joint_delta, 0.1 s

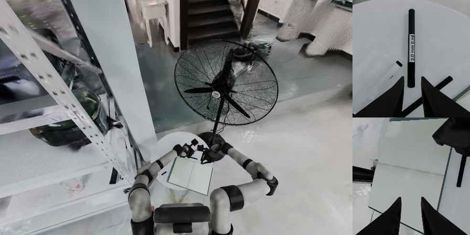R joints -50 61 -60 -99 30 23 -68, 386 -162 117, -24 59 -77, 93 -9 -37, 27. L joints -35 8 -53 -79 29 51 -8, 506 -102 44, 32 -46 -83, -82 -57 -1, 23. Camera -73 2 1182, 64 1 -77, -3 -100 -3

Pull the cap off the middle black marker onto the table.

R499501501500502500496501 L503490501516489484489501
